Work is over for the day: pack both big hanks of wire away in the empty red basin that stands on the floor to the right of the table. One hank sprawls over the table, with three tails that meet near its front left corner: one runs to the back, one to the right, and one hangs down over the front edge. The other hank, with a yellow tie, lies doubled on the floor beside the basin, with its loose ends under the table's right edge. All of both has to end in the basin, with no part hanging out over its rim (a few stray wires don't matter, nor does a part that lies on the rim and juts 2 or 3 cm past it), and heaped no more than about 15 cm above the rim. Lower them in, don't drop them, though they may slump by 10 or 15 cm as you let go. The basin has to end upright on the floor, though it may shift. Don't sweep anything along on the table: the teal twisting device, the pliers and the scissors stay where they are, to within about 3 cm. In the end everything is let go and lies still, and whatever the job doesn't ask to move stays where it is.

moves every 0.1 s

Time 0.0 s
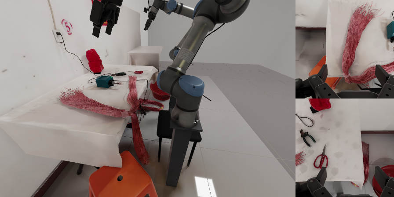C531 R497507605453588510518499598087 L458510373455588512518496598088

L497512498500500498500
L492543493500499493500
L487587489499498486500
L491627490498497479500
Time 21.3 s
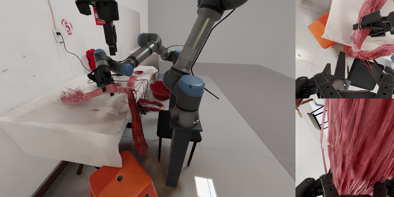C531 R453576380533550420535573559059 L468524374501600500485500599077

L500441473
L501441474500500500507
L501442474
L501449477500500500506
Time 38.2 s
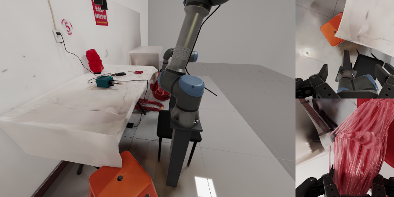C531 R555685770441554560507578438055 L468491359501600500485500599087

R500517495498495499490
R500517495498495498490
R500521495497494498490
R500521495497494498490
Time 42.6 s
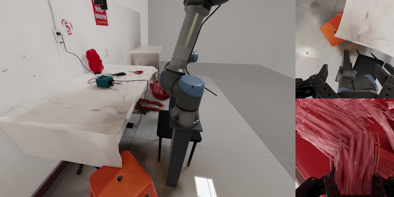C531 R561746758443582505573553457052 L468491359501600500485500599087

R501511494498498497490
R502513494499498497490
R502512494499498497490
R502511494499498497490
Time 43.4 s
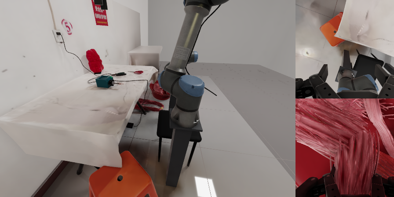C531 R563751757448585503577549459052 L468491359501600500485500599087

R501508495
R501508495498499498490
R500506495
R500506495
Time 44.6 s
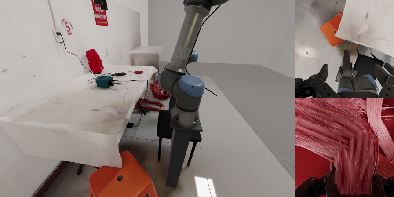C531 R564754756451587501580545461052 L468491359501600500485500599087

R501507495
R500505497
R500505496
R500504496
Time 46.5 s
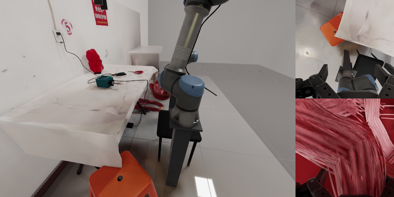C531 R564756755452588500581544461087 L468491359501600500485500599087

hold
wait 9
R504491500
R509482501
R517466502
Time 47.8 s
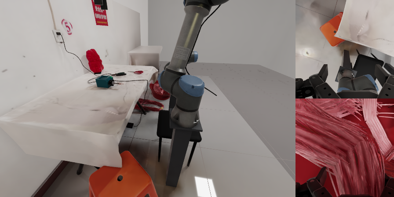C531 R566753754452588499581543460087 L468491359501600500485500599087

R522457505
R525448501501498500500
R525443501502497499500
R519439492503492498500
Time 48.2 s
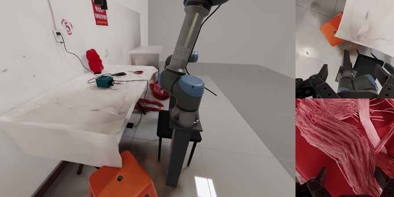C531 R574735754453588499582543463087 L468491359501600500485500599087

R515439485504488497500
R506445477505482496500
R502452475506481495500
R497459473506480494500
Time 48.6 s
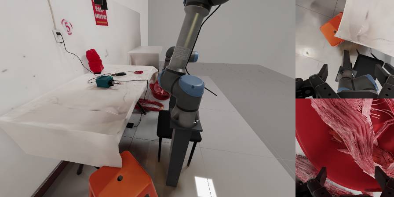C531 R577717745459591494590540483087 L468491359501600500485500599087

R496461473506480495500
R495462474506479495500
R495463474506479495500
R495463474506480495500
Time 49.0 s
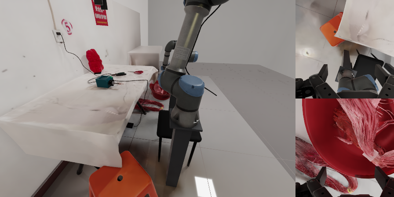C531 R575704735467594491593534510087 L468491359501600500485500599087

R495463475506480495500
R495463475506480495500
R495464475505479494500
R496464475505480495500
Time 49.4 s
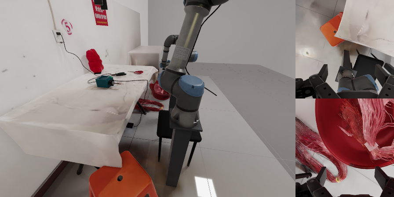C531 R574692725476596489590527535087 L468491359501600500485500599087

R496464475505479495500
R496464474506480495500
R495464474506479495500
R495464474506480495500
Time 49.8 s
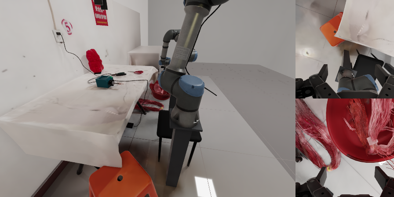C531 R572680715484598491579518558087 L468491359501600500485500599087

R495464474506479495500
R495463474506480495500
R495463473506480495500
R495463473505480495500
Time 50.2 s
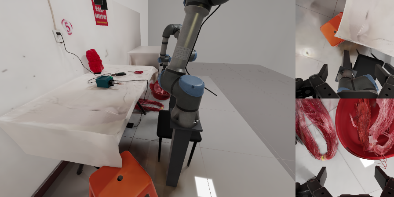C531 R571667705493600494563509577087 L468491359501600500485500599087

R495463473505480495500
R496467477505483496500
R496471480504486496500
R497479486503490497500
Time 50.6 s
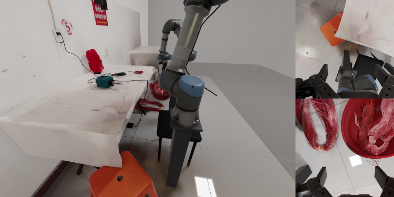C531 R569656697499600499546502589087 L468491359501600500485500599087

R497484489502492498500
R499492494501496499500
R499496498
hold
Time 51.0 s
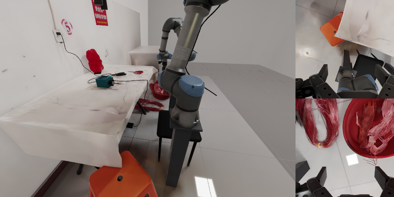C531 R569654695501600500541500591087 L468491359501600500485500599087

R500498501
hold
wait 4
R499504500500499501500
R494514501499495502500
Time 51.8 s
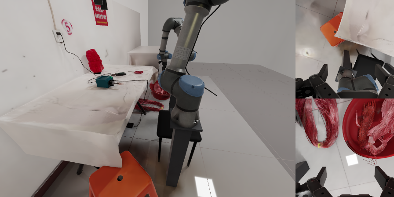C531 R569654695500600500540500591087 L468491359501600500485500599087

R488530501498490503500
R481547501497485503500
R477562498496480505500
R475576493495476506500
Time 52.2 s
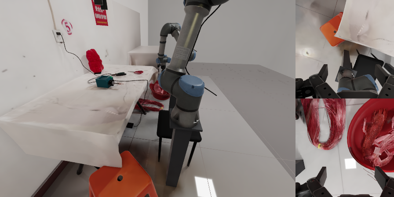C531 R563668695497600496526504597087 L468491359501600500485500599087

R475588486495472508500
R476598477495470509500
R479605468495469510500
R484608457495468511500
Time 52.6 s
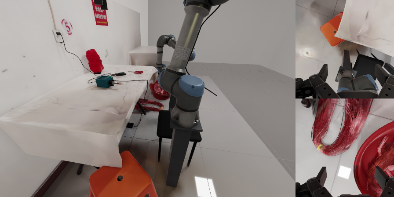C531 R555701688489599487489511599087 L468491359501600500485500599087

R490608447496468511500
R496604438497469512500
R502597431498471512500
R507588428498472513500
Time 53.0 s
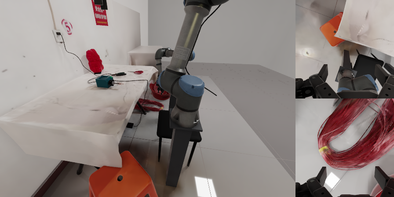C531 R553738668481596478451511586087 L468491359501600500485500599087

R511576428498475512500
R513564433498478511500
R513550441499483509500
R511536455500487507500
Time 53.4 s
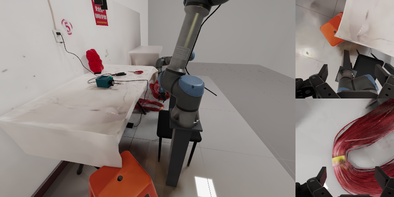C531 R557764642475592469426503567087 L468491359501600500485500599087

R508522471500492504500
R504510487500496502500
R501503496
hold
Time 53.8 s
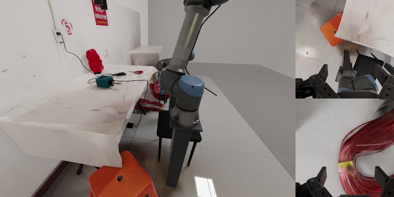C531 R559768637475591468422501563087 L468491359501600500485500599087

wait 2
R499506498499500501500
R499512498498500502500
R499517497498499502500
R500511498
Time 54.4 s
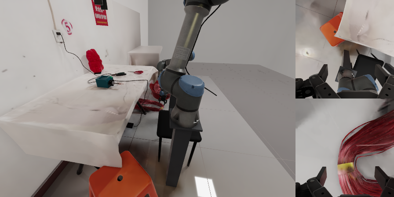C531 R558772636473590466422500563087 L468491359501600500485500599087

R500511498498499501500
R499512498498499502500
R499517498498499502500
R499516497498499502500
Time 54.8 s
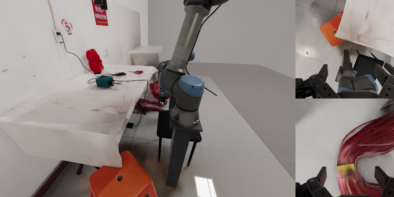C531 R558776636471589464421500562087 L468491359501600500485500599087

R500513497
R499512497
R499512497499500501500
R498512497
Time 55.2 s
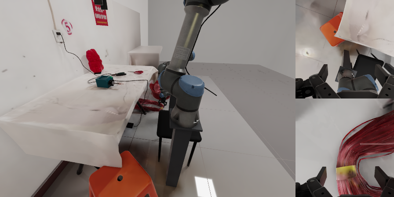C531 R558781635470588463421500562087 L468491359501600500485500599087

R499510497
R499508497
R499507497499500500492
R498507497499500500492
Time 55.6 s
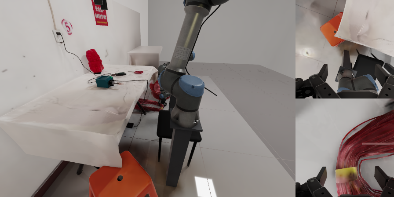C531 R557784634470588462421499562087 L468491359501600500485500599087

R499507498499500500492
R499507498
R499506498
R499505497
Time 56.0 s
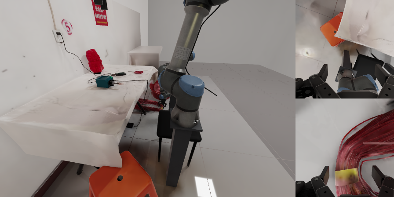C531 R557786634470587462421500562079 L468491359501600500485500599087

R499505498
R499504498
R499504499
R499503498
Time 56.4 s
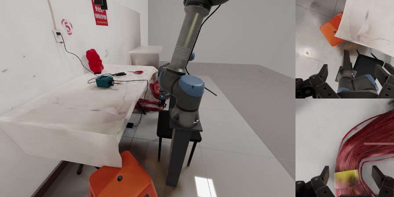C531 R556788633470587462421500562079 L468491359501600500485500599087

R500503499
R500503498
R500503499
R499503498
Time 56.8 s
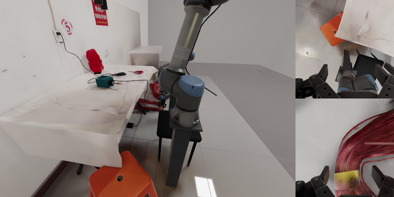C531 R556789633470587462421500562079 L468491359501600500485500599087

R499503499
R499503498
R500503499
R500502498
